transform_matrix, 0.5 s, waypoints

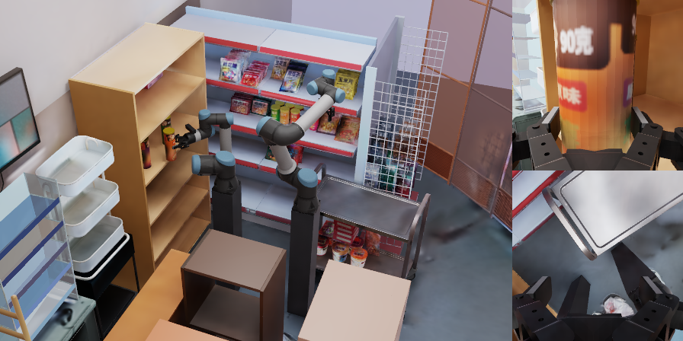R 330 -252 35, 1 1 -100, -65 -76 -1, 85. L 28 640 -197, -83 55 0, 55 83 0, 64. Camera -2856 -1071 2003, 75 30 -59, 37 -93 0
right matrix: 0.764 -0.645 0.011 0.330 -0.646 -0.764 0.007 -0.252 0.004 -0.013 -1.000 0.035; gripper: 0.085
left matrix: 0.003 0.553 -0.833 0.028 0.003 0.833 0.553 0.640 1.000 -0.004 0.001 -0.197; gripper: 0.064

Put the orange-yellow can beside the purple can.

right matrix: 0.764 -0.645 0.011 0.330 -0.646 -0.764 0.008 -0.252 0.004 -0.013 -1.000 0.035
left matrix: 0.001 0.639 -0.769 0.018 0.000 0.769 0.639 0.715 1.000 -0.001 0.001 -0.193; gripper: 0.054
